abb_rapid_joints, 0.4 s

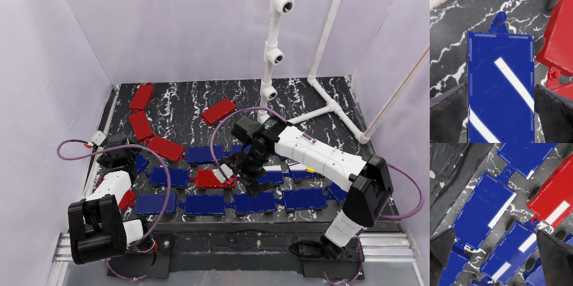R joints 50 95 84 -73 -31 -77, 160 -28 167, -33 40 -85, 78 63 -1, 91. L joints 13 69 25 8 -21 -36, 306 419 88, 66 52 -54, 74 -60 32, 74. Camera -175 15 939, 53 6 -84, 4 -100 -5
T_ROB_R: MoveAbsJ [49.5,94.9,83.9,-73.0,-30.9,-77.1], vmax, fine, tool0;
T_ROB_R: g_MoveTo 91.2;
T_ROB_L: MoveAbsJ [13.4,68.7,25.4,7.9,-20.9,-36.5], vmax, fine, tool0;
T_ROB_L: g_MoveTo 73.6;

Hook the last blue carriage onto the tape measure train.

T_ROB_R: g_MoveTo 91.6;
T_ROB_L: MoveAbsJ [13.4,69.9,24.8,10.2,-20.7,-35.9], vmax, fine, tool0;
T_ROB_L: g_MoveTo 58.3;
